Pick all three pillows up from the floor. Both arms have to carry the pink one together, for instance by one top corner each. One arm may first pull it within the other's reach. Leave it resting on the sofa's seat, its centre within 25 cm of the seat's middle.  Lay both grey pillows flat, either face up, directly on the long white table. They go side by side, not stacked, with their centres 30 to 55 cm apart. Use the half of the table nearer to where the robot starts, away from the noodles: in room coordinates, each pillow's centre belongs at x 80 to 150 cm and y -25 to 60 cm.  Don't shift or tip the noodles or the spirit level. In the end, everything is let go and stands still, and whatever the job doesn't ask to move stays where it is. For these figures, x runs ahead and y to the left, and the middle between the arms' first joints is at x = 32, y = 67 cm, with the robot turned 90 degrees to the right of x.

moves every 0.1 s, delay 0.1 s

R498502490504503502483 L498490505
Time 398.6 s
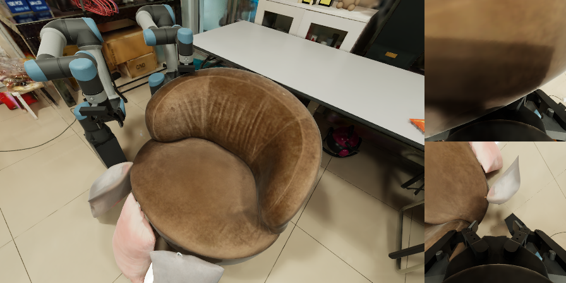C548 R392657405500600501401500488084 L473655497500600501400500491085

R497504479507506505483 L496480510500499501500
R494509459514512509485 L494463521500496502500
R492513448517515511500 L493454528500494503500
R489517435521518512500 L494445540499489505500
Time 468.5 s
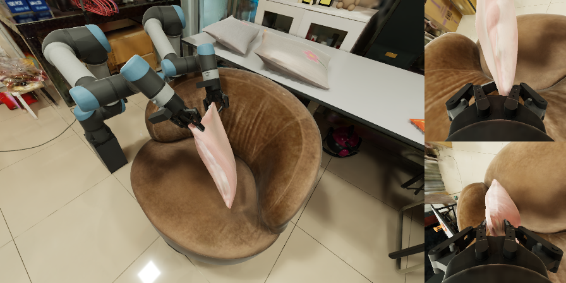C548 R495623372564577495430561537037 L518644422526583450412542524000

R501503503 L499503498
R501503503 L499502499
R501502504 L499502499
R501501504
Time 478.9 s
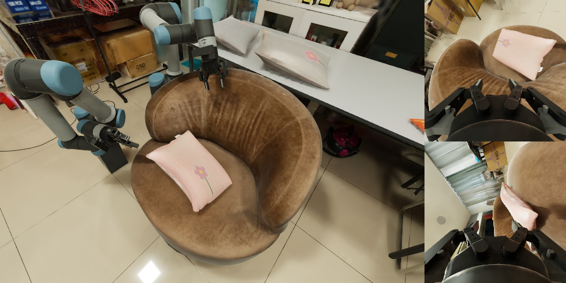C548 R421664389593494464517594528080 L512615433524584452411539524066

done
